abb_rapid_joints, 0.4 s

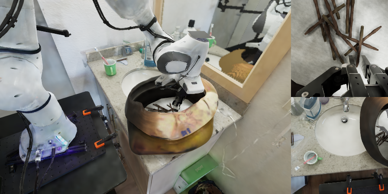R joints -9 18 -11 -126 5 143 40, 519 -188 47, -2 1 -100, 90 43 -1, 16. Camera 128 -498 565, 40 60 -69, 85 -52 3
MoveAbsJ [-9.4,18.1,-10.6,-126.2,5.1,143.0,39.8], vmax, fine, tool0;
g_MoveTo 16.4;

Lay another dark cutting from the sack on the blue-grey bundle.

MoveAbsJ [-9.2,21.5,-10.6,-124.9,6.0,146.0,40.6], vmax, fine, tool0;
g_MoveTo 16.2;
